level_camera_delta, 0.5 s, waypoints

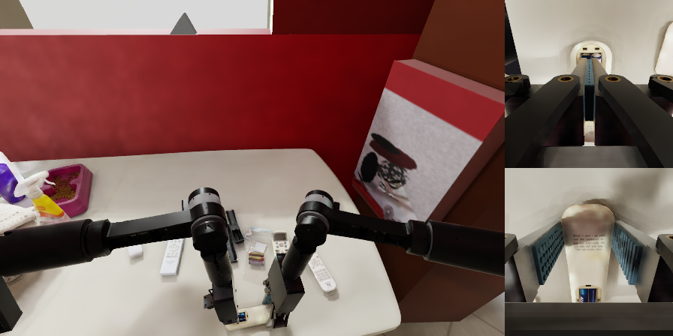R 43 711 253, -18 98 -4, 17 -1 -99, 43. L -53 687 234, 5 100 0, -16 1 99, 0. Base. Camera 730, 0 64 77, 100 0 0

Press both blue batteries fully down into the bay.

R500500500500500500457 L502501501500500500500
